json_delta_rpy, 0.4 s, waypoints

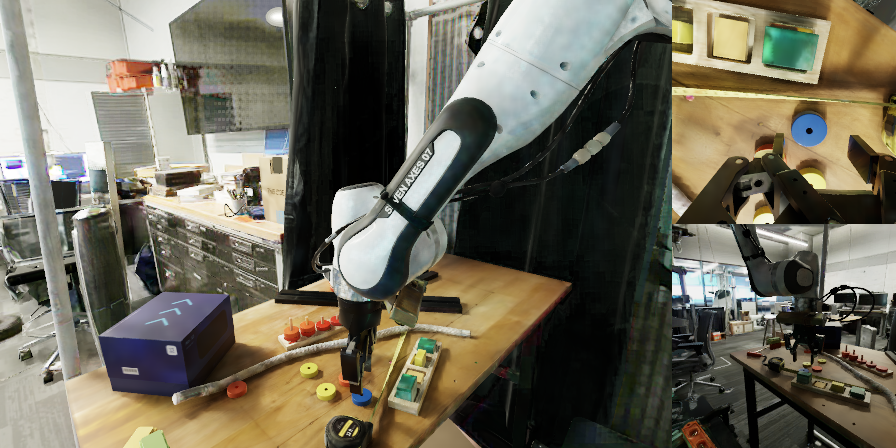R 472 69 48, -1 0 -100, -46 89 0, 54. Camera 93 461 471, 71 -65 -25, -68 -73 -5

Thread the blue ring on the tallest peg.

{"arm": {"position": {"x": 4.7, "y": 0.1, "z": -22.9}, "rotation": {"roll": -0.1, "pitch": -0.1, "yaw": -0.6}}}
